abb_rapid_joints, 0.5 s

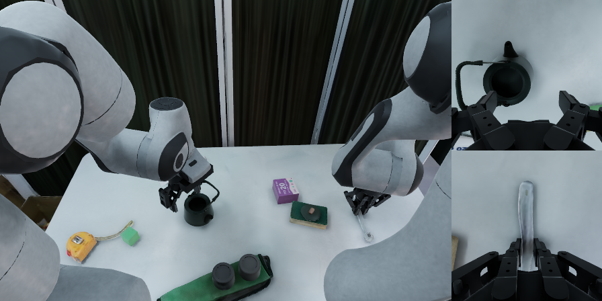R joints -21 14 3 -152 -2 166 -64, 398 -377 24, 0 0 -100, 5 -100 0, 15. L joints -5 -6 -12 -159 -2 153 72, 373 145 109, 1 0 -100, -76 65 -1, 80. Camera -152 0 781, 73 4 -68, 2 -100 -3
T_ROB_R: MoveAbsJ [-21.4,14.1,3.3,-152.0,-2.0,166.4,-64.4], vmax, fine, tool0;
T_ROB_R: g_MoveTo 15.4;
T_ROB_L: MoveAbsJ [-4.5,-6.0,-11.5,-158.9,-2.2,153.4,71.6], vmax, fine, tool0;
T_ROB_L: g_MoveTo 80.1;

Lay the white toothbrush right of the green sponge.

T_ROB_R: MoveAbsJ [-21.4,13.7,3.3,-152.5,-1.9,166.3,-64.5], vmax, fine, tool0;
T_ROB_R: g_MoveTo 0.0;
T_ROB_L: MoveAbsJ [-4.4,-4.8,-11.3,-158.0,-2.3,153.3,72.2], vmax, fine, tool0;
T_ROB_L: g_MoveTo 80.3;
